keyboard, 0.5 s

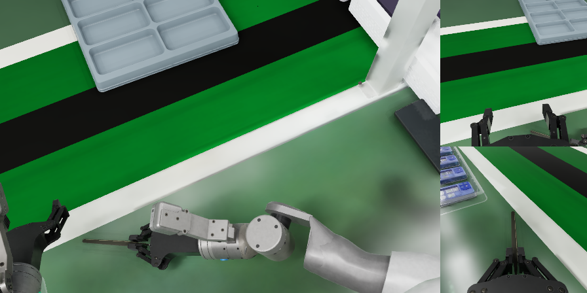R -153 824 241, -92 39 10, 8 -6 100, 8. L -284 678 242, -22 55 81, 96 -4 29, 72. Camera 873, 0 88 47, 100 0 0

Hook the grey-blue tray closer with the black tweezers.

R> d13 r20 w54 i5 l5 x8
